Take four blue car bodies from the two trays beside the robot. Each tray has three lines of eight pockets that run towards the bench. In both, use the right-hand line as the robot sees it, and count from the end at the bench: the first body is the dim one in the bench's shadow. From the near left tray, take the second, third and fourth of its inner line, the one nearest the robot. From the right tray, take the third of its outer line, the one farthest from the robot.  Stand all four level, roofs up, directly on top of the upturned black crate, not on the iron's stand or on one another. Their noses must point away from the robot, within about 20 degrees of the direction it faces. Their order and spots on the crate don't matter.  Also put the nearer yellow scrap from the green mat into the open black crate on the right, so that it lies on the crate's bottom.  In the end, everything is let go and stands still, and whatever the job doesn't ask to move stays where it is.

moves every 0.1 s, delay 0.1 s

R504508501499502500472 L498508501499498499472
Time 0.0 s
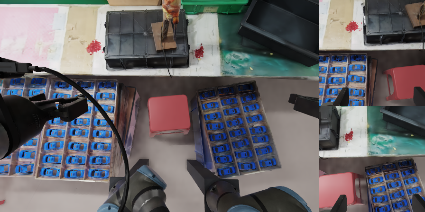C580 R588588271502588548600500496087 L444584272498587549600503499088

R508516502499503501472 L495516502499495499472
R517536505498507502473 L490535505497490497473
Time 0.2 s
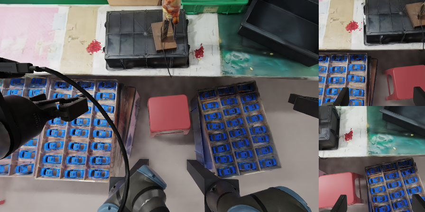C580 R589590272503588547600500495071 L443586272498588548600502502072

R523548507497510503489 L487548507496486496489
R529562509495513503500 L483562510495482495500
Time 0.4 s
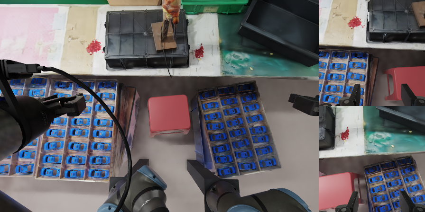C580 R593599273504589545599501489059 L441594273496589546600500510060

R531566509495514504500 L481567510494480495500
R532570509495515504500 L480570510494479494500
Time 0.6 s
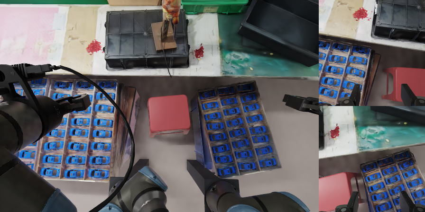C580 R599610275506591542598503480059 L438606275493590542597497522060

R533569509495515504500 L481570510494479494500
R533569509495514504500 L481570510494479494500
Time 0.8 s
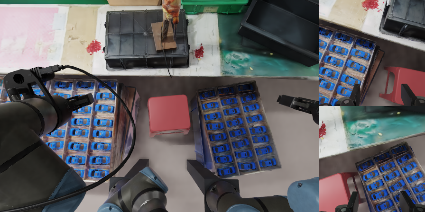C580 R605623276507592539595505471059 L434619277491592537593494536060

R533570509495514504500 L481571510494479494500
R532570509496514504500 L481571510494479494500
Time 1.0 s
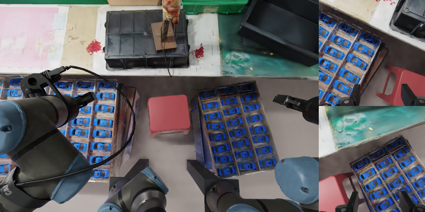C580 R611636278508593535592506462059 L430632279490594532587493548060

R532570509495515504500 L481571510494479495500
R533569509495515504500 L481571510494479495500
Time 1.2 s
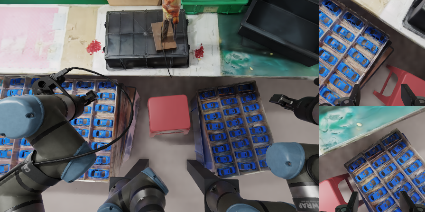C580 R617649280509594532588507454059 L427645281489596528580492560060

R533569509495515504500 L481571510494479494500
R533570508495514504500 L481571510494479494500
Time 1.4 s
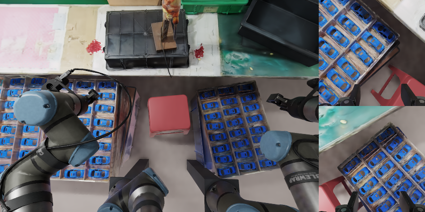C580 R623661282509596528583508445059 L423658283489597523571492570060

R532570508495514504500 L481571510494479494500
R532570509495514504500 L481571509494479494500
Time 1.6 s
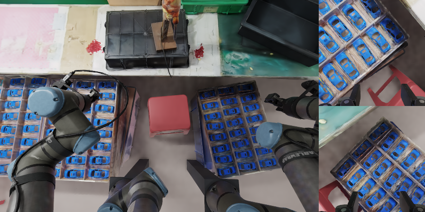C580 R629675283509597524578508438059 L420671285490598517560492579060

R532568510496515503500 L481571509494479494500
R533569510495515504500 L480570510494479494500
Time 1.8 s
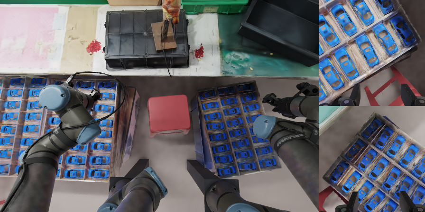C580 R635687285509598520572508431059 L417684286492599513549493587060

R533569509495515504500 L480571510494479495500
R533569510495514504500 L480571510494479494500
